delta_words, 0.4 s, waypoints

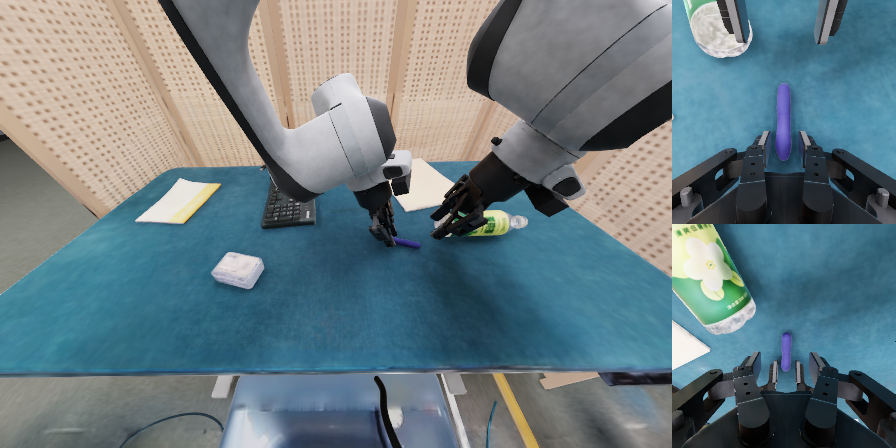R 209 286 309, -39 91 15, -32 1 -95, 51. L 122 347 336, 40 90 -14, -32 -1 -95, 30. Camera 371, -2 67 74, 100 2 0

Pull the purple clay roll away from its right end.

R left 2 up 1 near 1 tipnear 1 open 1 L down 2 away 1 tipaway 0 close 30
